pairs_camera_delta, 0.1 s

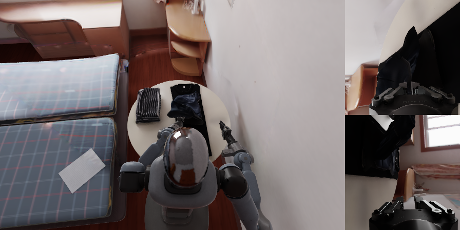R 327 54 1210, -24 -71 66, 0 -68 -73, 21. L 82 20 1276, 36 -35 86, -9 91 41, 9. Camera 1257, 0 -48 -88

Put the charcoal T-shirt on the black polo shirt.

R: position x=+0 y=+0 z=+0 rotation rx=+0.0 ry=+0.0 rz=-0.1 grip=+1 | L: position x=-3 y=+28 z=+16 rotation rx=-1.4 ry=+1.2 rz=-1.2 grip=-9
